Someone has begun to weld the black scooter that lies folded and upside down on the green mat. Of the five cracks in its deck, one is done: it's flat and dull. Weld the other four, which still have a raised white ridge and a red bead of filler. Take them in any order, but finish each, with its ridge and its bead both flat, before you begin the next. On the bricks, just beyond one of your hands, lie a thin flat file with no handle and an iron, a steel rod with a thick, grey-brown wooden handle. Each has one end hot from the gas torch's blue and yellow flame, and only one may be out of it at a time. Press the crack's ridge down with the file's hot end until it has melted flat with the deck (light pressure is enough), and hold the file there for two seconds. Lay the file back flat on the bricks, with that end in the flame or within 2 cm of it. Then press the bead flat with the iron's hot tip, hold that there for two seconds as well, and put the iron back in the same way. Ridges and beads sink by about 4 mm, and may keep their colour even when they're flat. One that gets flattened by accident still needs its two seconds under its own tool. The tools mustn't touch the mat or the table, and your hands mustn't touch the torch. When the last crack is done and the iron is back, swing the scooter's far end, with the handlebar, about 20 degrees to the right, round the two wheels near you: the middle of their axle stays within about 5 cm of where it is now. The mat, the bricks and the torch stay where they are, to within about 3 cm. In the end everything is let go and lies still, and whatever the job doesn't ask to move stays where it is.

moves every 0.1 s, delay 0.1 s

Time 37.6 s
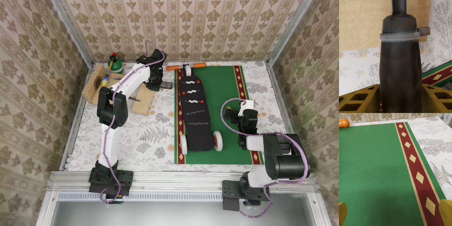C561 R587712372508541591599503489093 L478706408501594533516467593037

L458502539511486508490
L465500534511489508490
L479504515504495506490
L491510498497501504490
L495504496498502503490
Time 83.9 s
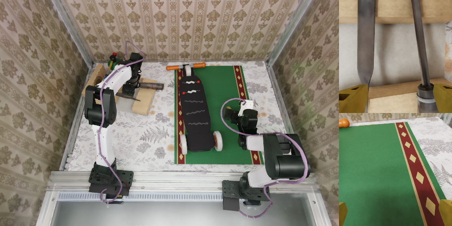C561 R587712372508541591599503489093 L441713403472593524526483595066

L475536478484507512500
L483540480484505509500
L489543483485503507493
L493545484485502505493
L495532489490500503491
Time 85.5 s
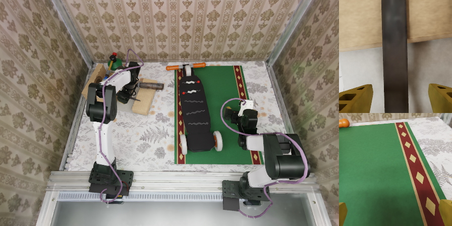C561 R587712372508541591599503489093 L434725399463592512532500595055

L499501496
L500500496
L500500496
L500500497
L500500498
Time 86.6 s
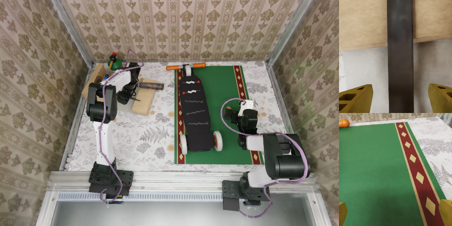C561 R587712372508541591599503489093 L434725399463592511531501595037

L500500500500500500463
L501500500500500500480
L501500500500500500480
L500500500500500500480
L505484504505501499490
L509468507509502498490
L517455511512504496490
L524441514515506495490
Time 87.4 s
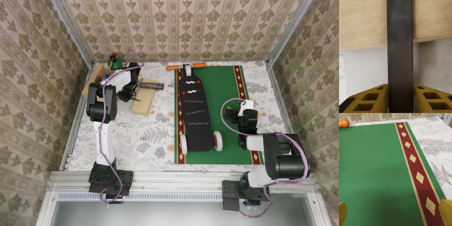C561 R587712372508541591599503489093 L434724399463592511531501595021

L540434512515511493490
L552433509513515491490
L565441503509521490490
L573450497504525490490
L579464491499530491490
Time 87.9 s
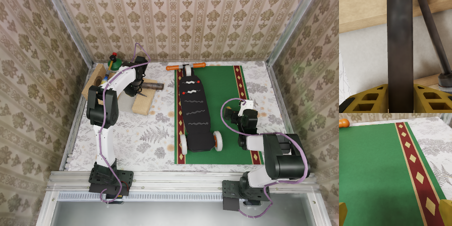C561 R587712372508541591599503489093 L451710399470593523546493588021

L582474488496533492490
L582478482494535493490
L581482478493536494490
L579485471492537495490
L578485466492538495490
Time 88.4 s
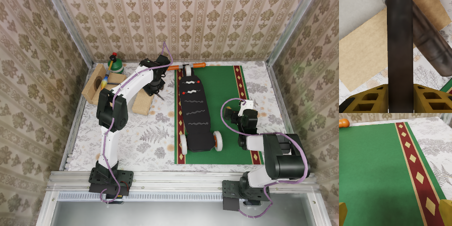C561 R587712372508541591599503489093 L480703392485595526577495563021

L576483461493538495490
L574481458493538495490
L570482454493537495490
L566484452493536495490
L557489452493533496490
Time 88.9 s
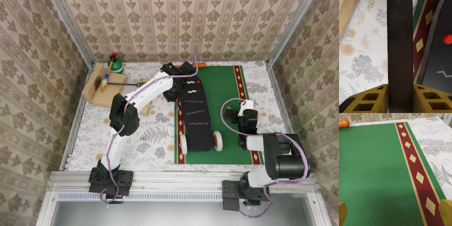C561 R587712372508541591599503489093 L506699375497598522597498524021

L551492454492531496490
L541495462493525496490
L533497470494521496490
L522501483496515498490
L517503493499510498490
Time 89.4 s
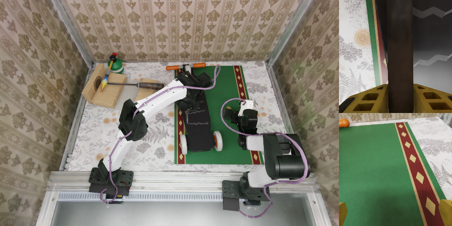C561 R587712372508541591599503489093 L518700362499599514600501497021

L514500498500507497490
L512496499500506496490
L512493499501505495490
L512493499501505495490
L512493499501504495490
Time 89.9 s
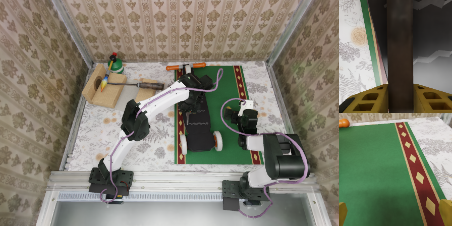C561 R587712372508541591599503489093 L518702362498599513600503494021

L512493499501504495490
L512493499501503495490
L511493500501503495490
L509495501501502495490
L506497501500501496490
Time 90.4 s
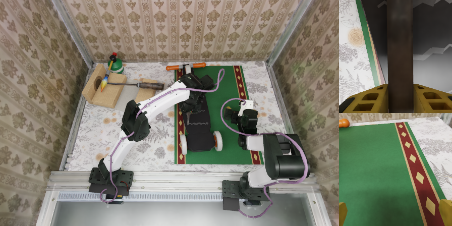C561 R587712372508541591599503489093 L520701361500599514600502491021

L504497501
L502497501
L500498501
L500498501
L499498501
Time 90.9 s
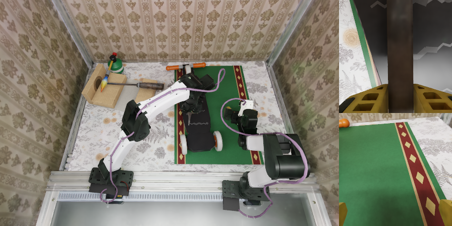C561 R587712372508541591599503489093 L521701361502599513599499490021

L499498501
L499498500
L499498500
L499498500
L499498500
L499498500
hold
L498501502500499501490
L497505504
L498508504499499501490
L498512504499499502490
L498515504498499503490
L498518504498499503490
L499520503497499504490
L500522502497500504490
L500521502497500504490
L499518501498500503490
L499515501498500503490
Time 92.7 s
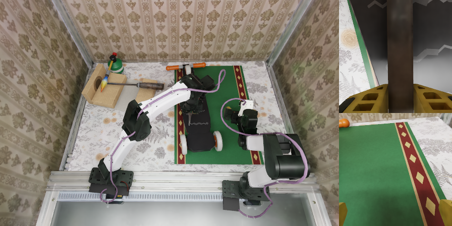C561 R587712372508541591599503489093 L522703361501599513599500490021

L499514501498500503490
L499514501498500503490
L499514501498500503490
L499513501498500503490
L499509501
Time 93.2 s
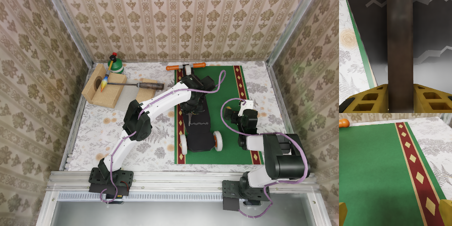C561 R587712372508541591599503489093 L522705361500599512599501490021

L499505501
L499504500
L498504500
L498504500
L498503500
L498503500
L498503500
L498502499
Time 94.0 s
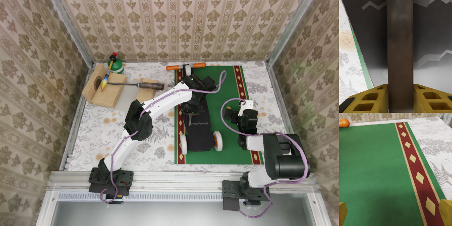C561 R587712372508541591599503489093 L522706362500599512599501490021

L498502499
L498502499
L498502499
L498501498
L498501498
L498501499
L498501498
L498501499
L498501499
L498501499
L498501499
L498501499
L498501499
L498502498
L498502498
L498502498
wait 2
L500498500
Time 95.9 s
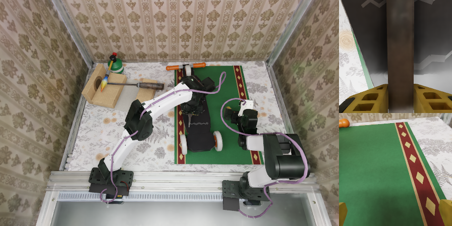C561 R587712372508541591599503489093 L522708362499599511599502489021

L501497500
L501497500
L501497500
L501497500
L501497500
L501497500
L501497500
L501497500
L501497500
L501497500
L501497500
L501497500
L501497500
L501497500
L501497500
L501498500
L501498501
L501498501
L501498501
L502498501
L500483502503498496490
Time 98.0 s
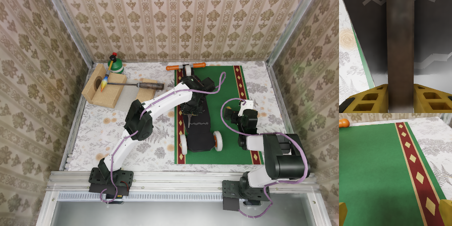C561 R587712372508541591599503489093 L521707361498599511599503489021

L499468503506497493490
L494459512510493491490
L489451522513489490490
L479453541518483489490
L470460557522477490490
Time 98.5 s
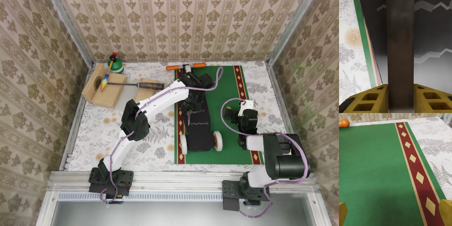C561 R587712372508541591599503489093 L519698364504599515600496498021

L455474565522471494490
L448481569521468495490
L441487565519466496490
L437489562519465497490
L434489556519465497490
